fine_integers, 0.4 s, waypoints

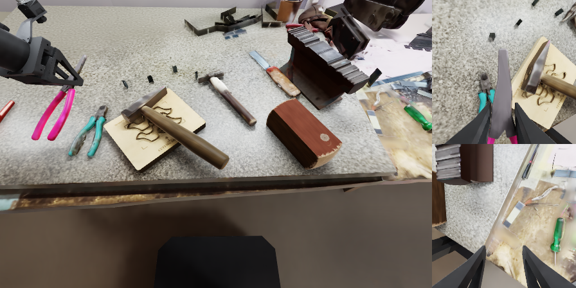R 530 -496 158, 23 39 -89, 44 -86 -26, 44. L 542 327 136, 33 -34 -88, -24 -93 27, 28. Base. Camera 215 29 431, 50 -2 -86, -1 -100 2
52980,-49624,15842,-27043,-5742,-4431,4381,54239,32670,13645,27642,-2732,5319,2791,0,0,0

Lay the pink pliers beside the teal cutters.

54831,-60321,8765,-30554,-4695,-3150,4327,54420,41911,9640,30922,-846,3862,1794,0,0,-7
